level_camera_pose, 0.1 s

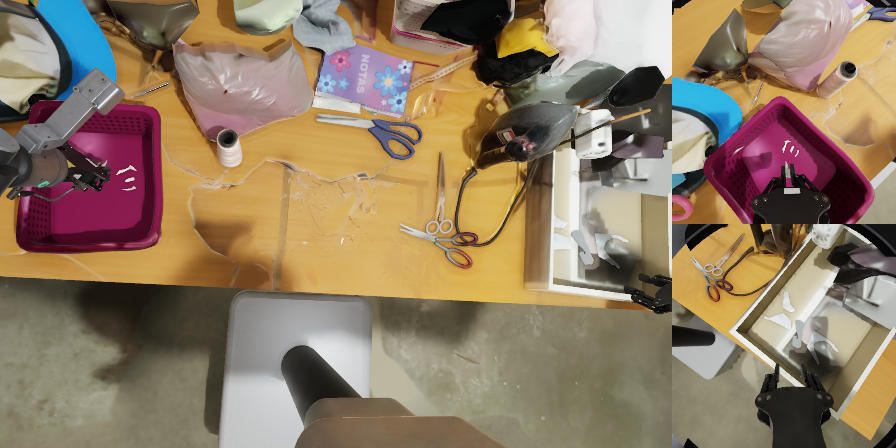R 816 717 -19, -22 91 36, 86 0 51, 39. L -244 765 184, 17 96 22, 77 1 -63, 7. Camera 862, 22 97 13, 98 -22 0
R704679245478591536586500551039 L439691296517596522577501437007

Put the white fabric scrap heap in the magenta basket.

L435703295516597520577500437000
